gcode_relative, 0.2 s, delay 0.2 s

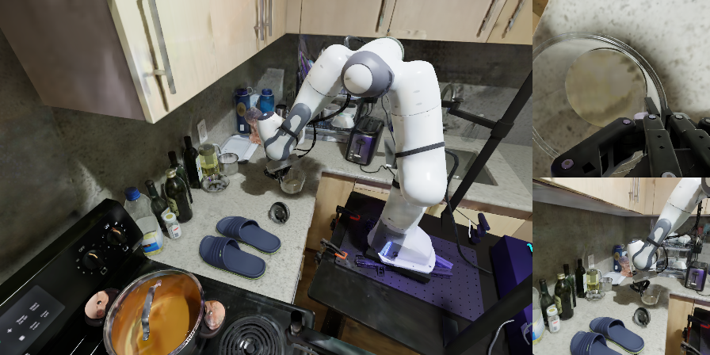R 496 -121 66, -16 -14 -98, 68 70 -21, 6. Camera 120 721 816, 37 -69 -62, -88 -47 0

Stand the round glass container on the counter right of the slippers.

G91 G1 X-0.4 Y-0.1 Z0.1 A0.0 B0.0 C0.0 S0.0
